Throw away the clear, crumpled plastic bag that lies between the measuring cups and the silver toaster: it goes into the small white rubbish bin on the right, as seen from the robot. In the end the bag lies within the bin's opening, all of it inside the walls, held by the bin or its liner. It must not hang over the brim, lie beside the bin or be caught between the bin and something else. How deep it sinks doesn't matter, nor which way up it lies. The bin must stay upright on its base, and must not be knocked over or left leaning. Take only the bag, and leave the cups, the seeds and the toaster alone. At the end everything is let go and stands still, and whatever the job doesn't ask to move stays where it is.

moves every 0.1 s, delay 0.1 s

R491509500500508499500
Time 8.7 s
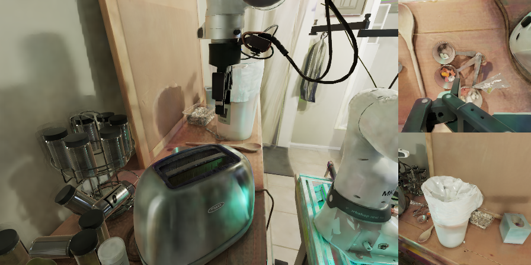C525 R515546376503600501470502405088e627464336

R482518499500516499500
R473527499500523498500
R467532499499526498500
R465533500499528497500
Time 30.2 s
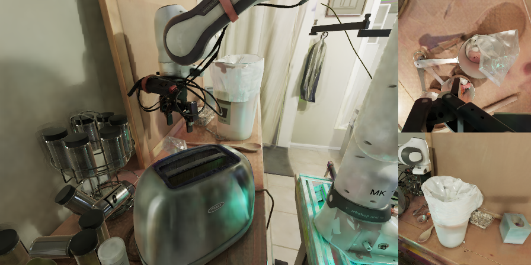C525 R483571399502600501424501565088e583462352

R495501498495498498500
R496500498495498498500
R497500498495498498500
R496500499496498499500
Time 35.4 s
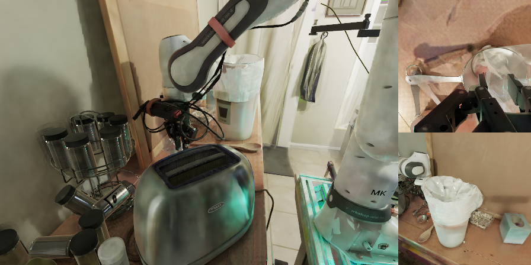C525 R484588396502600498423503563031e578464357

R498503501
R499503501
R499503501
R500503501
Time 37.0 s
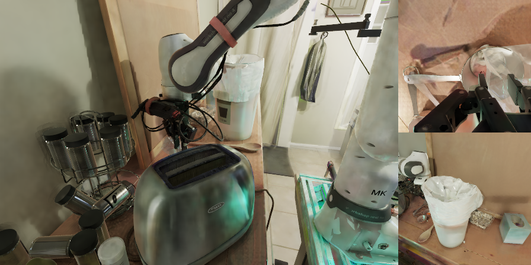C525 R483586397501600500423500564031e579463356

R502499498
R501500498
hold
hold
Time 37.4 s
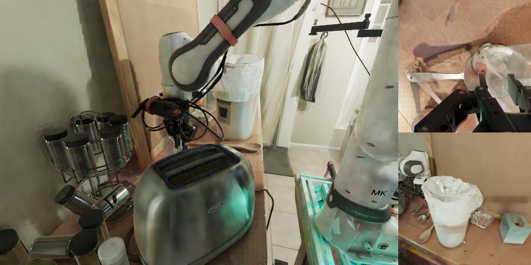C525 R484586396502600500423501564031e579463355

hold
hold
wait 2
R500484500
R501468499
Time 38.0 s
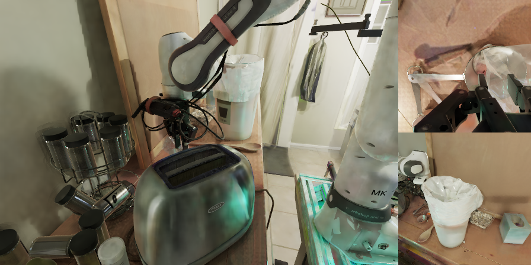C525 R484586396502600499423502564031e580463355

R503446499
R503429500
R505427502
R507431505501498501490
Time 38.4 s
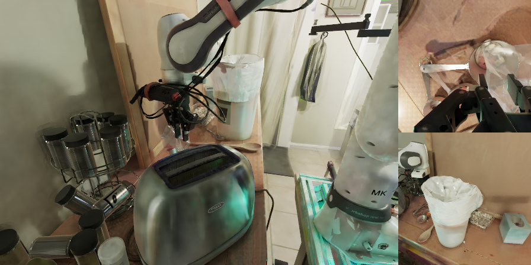C525 R485572395502600499423503564030e584461351

R508444508501490501490
R508454510500482501490
R508461512500477500490
R508463514499475500490
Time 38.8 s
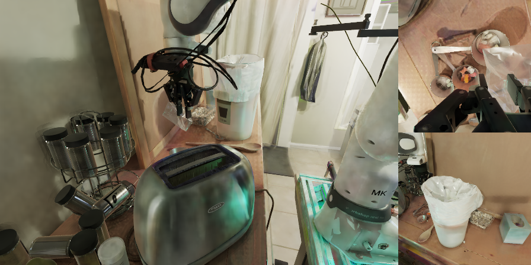C525 R488554397501600500417501555030e592460345

R508464516499474500490
R508463518500474500490
R509463519500473500490
R509463519500473500490
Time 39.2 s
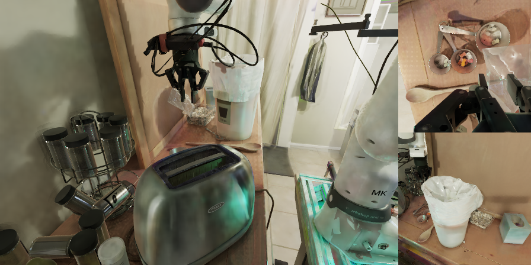C525 R491544401501600499405501532030e595460344

R510464520500473500490
R511464521500473500490
R511465522501473500490
R511465523501473500490
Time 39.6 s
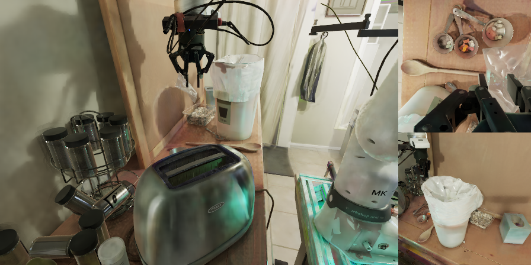C525 R495533406501600499400501504030e598460343

R512466524501474500490
R512466525501474500490
R513467527501474499490
R513467527502473499490
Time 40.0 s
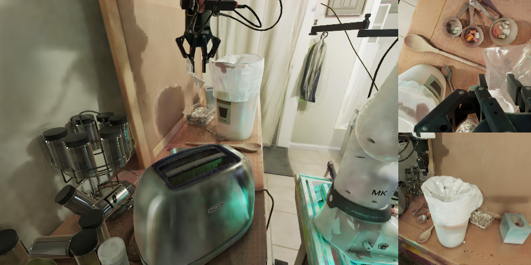C525 R500522411499600498403499477030e599460344

R513468528502473499490
R513468530503473499490
R514469531503474499490
R515470532503474498490
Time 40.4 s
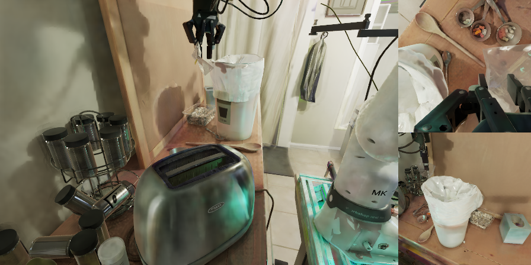C525 R505513416498600497413497451030e600460345

R515470533503474498490
R514471535503474498490
R513471536503474498490
R513472537503474497490
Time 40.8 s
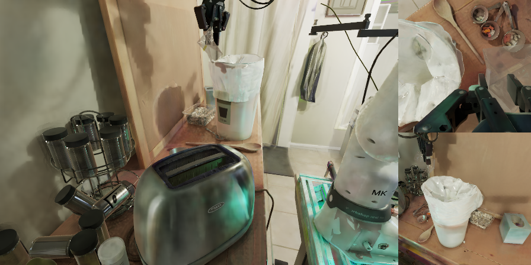C525 R511503422497600497430496429030e600460346

R507481531503482497490
R501490524503490497490
R496497519503496497490
R495500515503498496490
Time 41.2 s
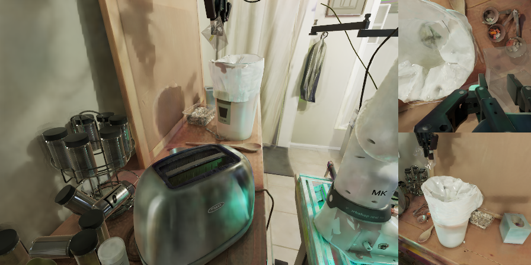C525 R514497426497600497444496417030e599460348

R496501515503499496490
R496500514503500497490
R497500512502501498490
R497500508
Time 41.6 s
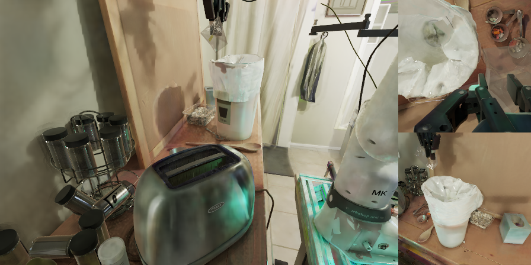C525 R514497429499600498445498416030e597460350

R499500504
hold
hold
R502499499
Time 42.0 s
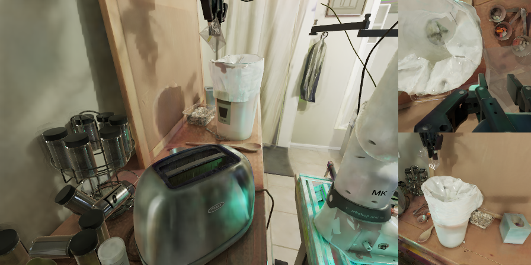C525 R513498430500600499445499416030e596460351

R502500499
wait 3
R501500498
R501500498
R500500498
R500501498
R500501498
R500501498
R500502499
R501502499
hold
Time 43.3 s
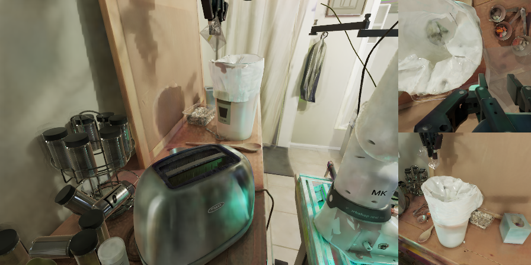C525 R513497430500600499445499417030e596460351

hold
hold
hold
hold
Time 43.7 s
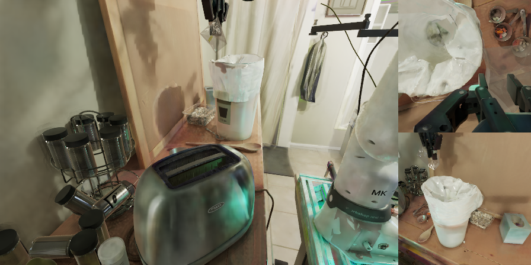C525 R514497430500600499445499417030e596460351

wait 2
R508502512
R518504523
R519504524
R524508530
R525510533502497501490
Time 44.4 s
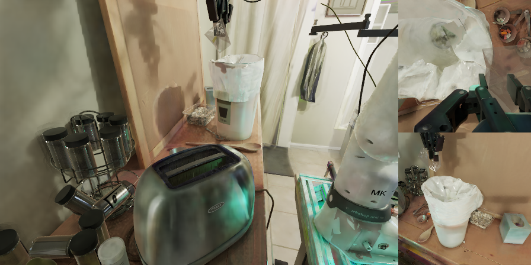C525 R518498434500600498443499418030e597460351

R527513536502496501490
R528519537502496500490
R528523536502497500490
R527526535502497500490
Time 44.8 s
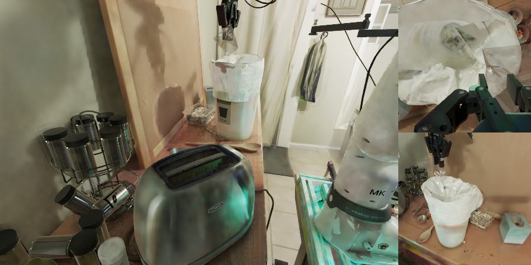C525 R526502443499600498443498418030e598460352

R523532531502497500490
R521537528502496499490
R518540525502496499490
R514544520502496499490
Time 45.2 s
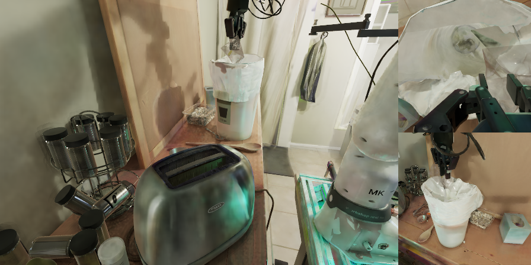C525 R534511451499600498443498418030e599460353

R511546517502496499490
R509547514502497499490
R506548511502497499490
R505549508502497500490
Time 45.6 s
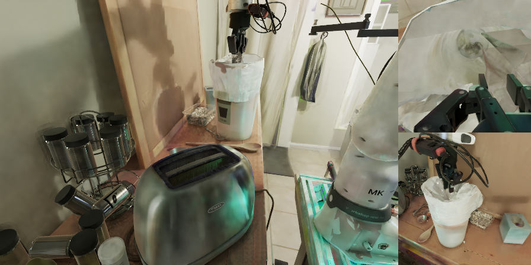C525 R537525455499600498443498418030e600460353

R503540507502496500490
R503538506502496500490
R502536506502496499490
R502532507502497499490
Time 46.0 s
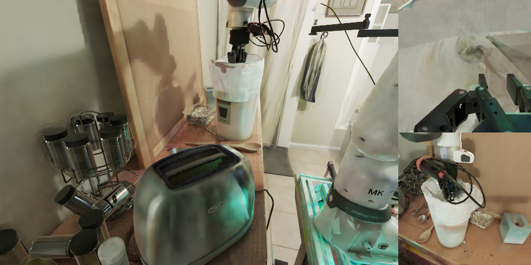C525 R537538455499600498443498418030e600460353

R502528507502497499490
R502518508502497499540
R501509508502497500540
R501503509502497500540
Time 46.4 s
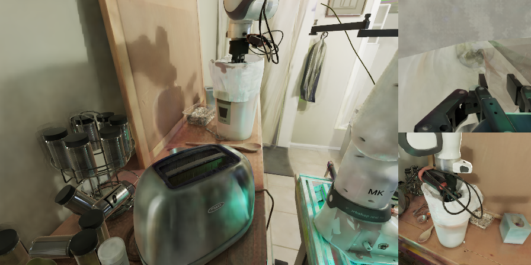C525 R537546455499600498443498418034e599460353

R501501509502497500532
R501500508502497500522
R501500508502497499512
R501501507502497499500
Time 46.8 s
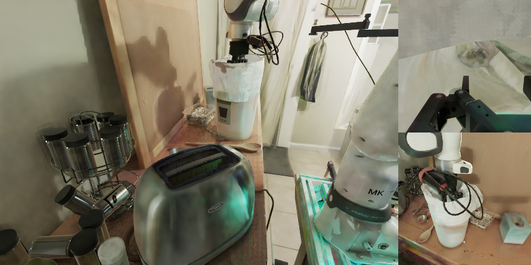C525 R538546455499600499443498418069e599460354

R500501505
R499501503
R499501501
hold
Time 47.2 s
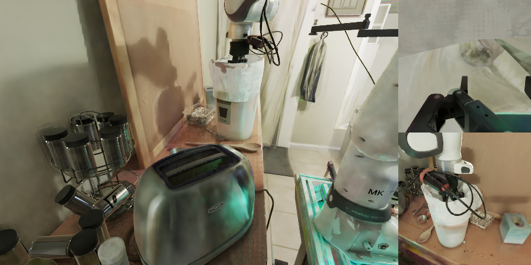C525 R538546457500600500445500416070e599460354

hold
hold
hold
R500478501
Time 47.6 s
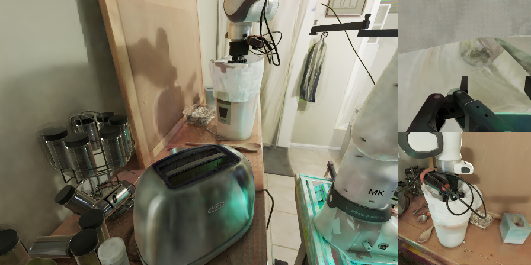C525 R538546457500600500446500416070e599460354

R500458501
R500437499
R501424496
R502419494
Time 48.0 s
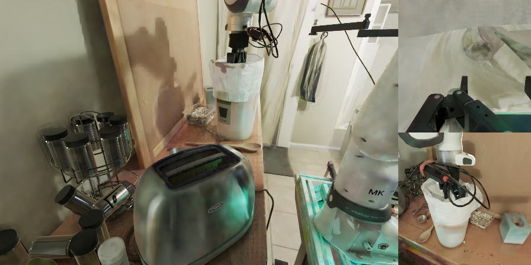C525 R537537458499600502446501416070e599460354

R503420494
R503429495498501499517
R502438495498501499517
R500460496497500499515
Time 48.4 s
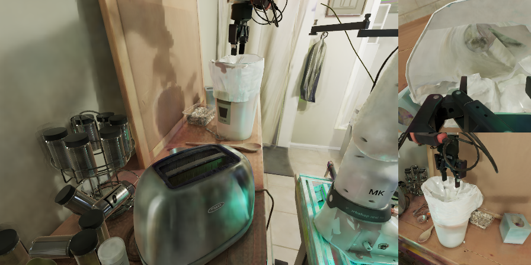C525 R538514458499600503445502416077e600460353

R499479497497500498505
R498493498496500498500
R498499499496500498500
R498500498497500499500
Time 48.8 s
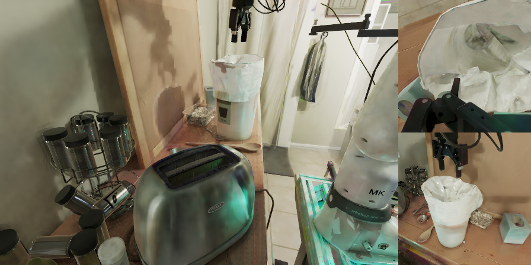C525 R538506457499600503445502416088e599460354

R499498497497500499500
R499497496
R499497497
R499498498
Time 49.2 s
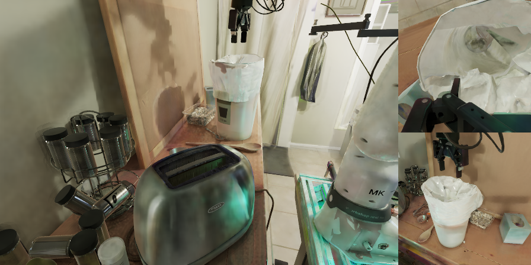C525 R538507457501600501445501416088e598460355

R499499498
hold
hold
hold
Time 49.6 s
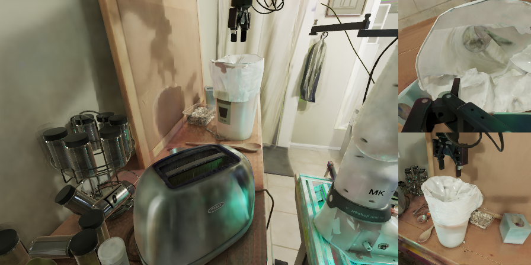C525 R538506457500600500445500416088e598460355

hold
hold
hold
hold
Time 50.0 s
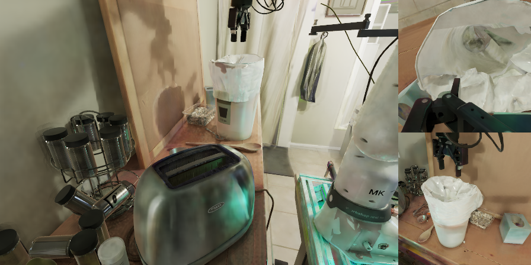C525 R538506457500600500445500416088e598460355

hold
hold
hold
hold
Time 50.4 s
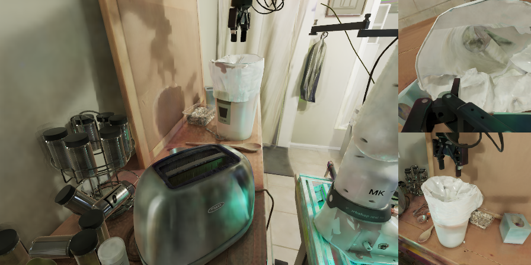C525 R538506457500600500445500416088e598460355

hold
hold
hold
hold
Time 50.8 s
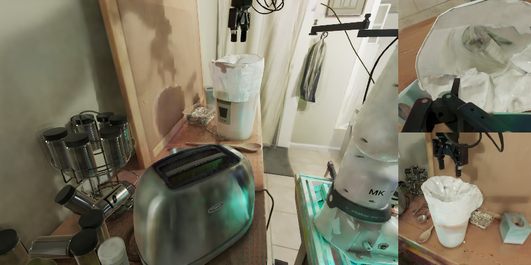C525 R538506457500600500445500416088e598460355

done
